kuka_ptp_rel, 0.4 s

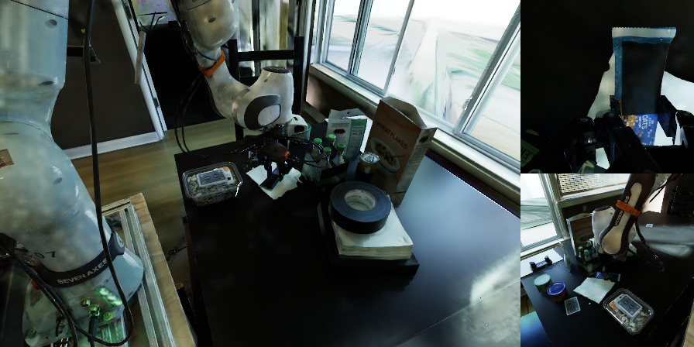R joints 18 28 -4 -130 3 158 -16, 516 119 72, 1 -1 -100, -47 88 -1, 40. Camera 152 -407 626, 38 66 -65, 86 -51 -1

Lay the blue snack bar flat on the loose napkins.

PTP_REL {A1 5.07, A2 3.86, A3 -1.90, A4 6.92, A5 3.02, A6 -3.57, A7 13.51}
GRIP(28.4)
